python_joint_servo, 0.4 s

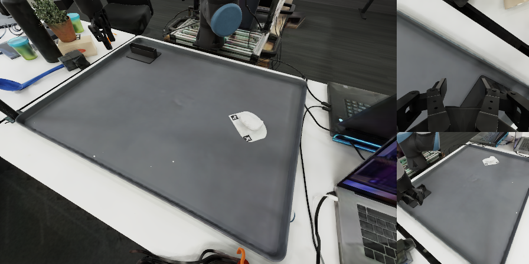R joints -232 -81 117 -119 -93 9, 375 -281 96, -11 5 -99, -87 -49 7, 50. Camera 836 313 412, -54 -24 -81, -42 91 2
arm.servo_j([-4.044, -1.420, 2.047, -2.084, -1.626, 0.156])
arm.gripper.move(0.050)

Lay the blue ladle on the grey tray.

arm.servo_j([-3.950, -1.084, 1.615, -1.935, -1.768, -0.289])
arm.gripper.move(0.055)
